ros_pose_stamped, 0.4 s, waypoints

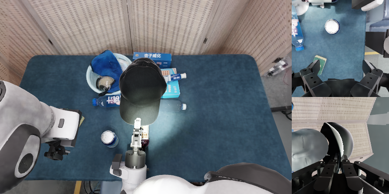R 394 18 252, 93 -3 36, -36 -3 93, 4. L 326 238 298, -1 0 -100, -100 1 1, 85. Camera 238 -14 857, 40 1 -92, 3 -100 1
right_pose: {position: {x: 0.3943, y: 0.0184, z: 0.2523}, orientation: {x: 0.415, y: 0.385, z: 0.587, w: 0.579}}
right_gripper: {position: 0.0042}
left_pose: {position: {x: 0.3265, y: 0.2378, z: 0.2979}, orientation: {x: 0.703, y: -0.711, z: -0.003, w: 0.005}}
left_gripper: {position: 0.0850}

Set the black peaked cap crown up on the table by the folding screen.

right_pose: {position: {x: 0.3938, y: 0.0089, z: 0.2921}, orientation: {x: 0.390, y: 0.354, z: 0.622, w: 0.580}}
right_gripper: {position: 0.0001}
